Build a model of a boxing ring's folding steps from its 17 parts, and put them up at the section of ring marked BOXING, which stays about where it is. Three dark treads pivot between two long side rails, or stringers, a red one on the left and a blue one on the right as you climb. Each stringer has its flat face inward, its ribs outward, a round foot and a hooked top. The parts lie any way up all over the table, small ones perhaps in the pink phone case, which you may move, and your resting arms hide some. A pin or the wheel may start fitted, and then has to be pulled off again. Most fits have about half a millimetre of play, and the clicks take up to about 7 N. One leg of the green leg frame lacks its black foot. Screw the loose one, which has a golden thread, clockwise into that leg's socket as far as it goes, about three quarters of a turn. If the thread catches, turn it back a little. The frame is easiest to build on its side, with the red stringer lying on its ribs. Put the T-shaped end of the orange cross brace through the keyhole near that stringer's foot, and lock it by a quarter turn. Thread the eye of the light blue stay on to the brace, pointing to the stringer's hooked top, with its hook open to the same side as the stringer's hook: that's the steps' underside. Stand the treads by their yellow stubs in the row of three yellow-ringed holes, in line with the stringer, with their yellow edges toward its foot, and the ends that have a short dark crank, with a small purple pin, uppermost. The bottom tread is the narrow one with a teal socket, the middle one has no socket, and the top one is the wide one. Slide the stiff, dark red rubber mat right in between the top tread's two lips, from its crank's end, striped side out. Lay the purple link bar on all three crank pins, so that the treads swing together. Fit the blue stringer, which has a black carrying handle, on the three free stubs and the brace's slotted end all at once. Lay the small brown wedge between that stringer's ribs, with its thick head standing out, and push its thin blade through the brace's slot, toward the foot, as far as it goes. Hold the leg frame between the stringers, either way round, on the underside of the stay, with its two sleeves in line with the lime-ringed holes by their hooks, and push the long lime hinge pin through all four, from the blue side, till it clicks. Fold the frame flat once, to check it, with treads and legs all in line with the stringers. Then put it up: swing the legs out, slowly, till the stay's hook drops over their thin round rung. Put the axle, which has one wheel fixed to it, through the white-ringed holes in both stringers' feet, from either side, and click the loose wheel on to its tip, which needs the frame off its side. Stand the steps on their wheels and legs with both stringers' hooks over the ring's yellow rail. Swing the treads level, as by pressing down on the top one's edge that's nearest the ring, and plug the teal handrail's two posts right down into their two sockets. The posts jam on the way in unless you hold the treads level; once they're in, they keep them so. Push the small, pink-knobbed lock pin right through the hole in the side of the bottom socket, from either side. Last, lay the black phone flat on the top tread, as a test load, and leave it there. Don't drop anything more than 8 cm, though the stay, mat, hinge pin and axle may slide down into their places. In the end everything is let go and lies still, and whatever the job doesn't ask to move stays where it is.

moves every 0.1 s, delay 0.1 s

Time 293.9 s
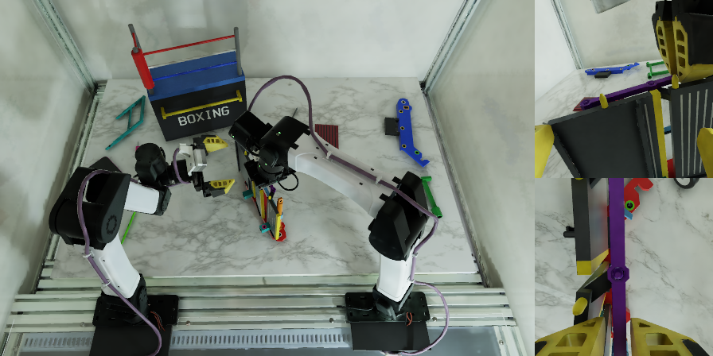C560 R499694360491596527591497542015 L478692370598498519519521404092

R505483493
R511478490498501497500
R515472489497502496500
R531479510494509495540
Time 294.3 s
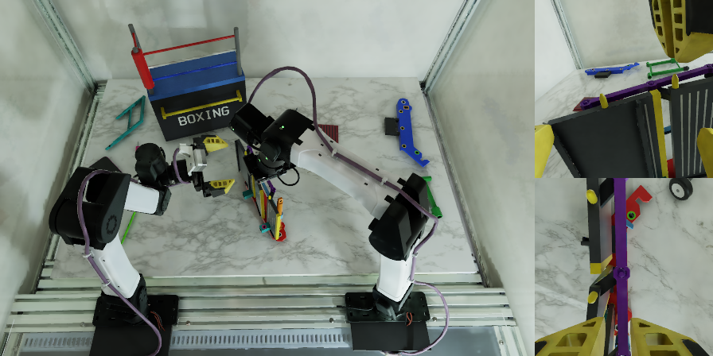C560 R499687361488595529591498542015 L478692370598498519519521404092

R548492530490516492540
R559515547486520491540
R561529552483520491540
R554537545483516494530
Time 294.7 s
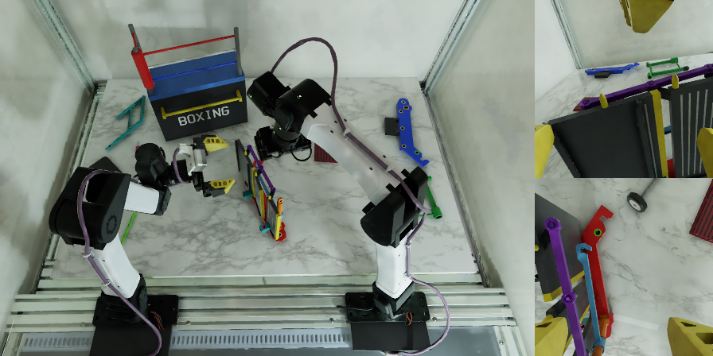C560 R511683374495596527597498526072 L478692370598498519519521404092

R547537542484512497511
R546540537485511499500
R546541536486510501500
R546546530486510501500
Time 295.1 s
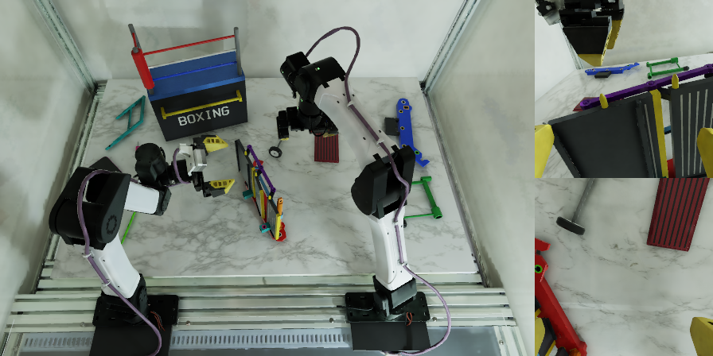C560 R527694393502599516600497507092 L478692370598498519519521404092

R545548527487510502500
R540547520488508502500
R535543517490507503500
R519528509494504503500
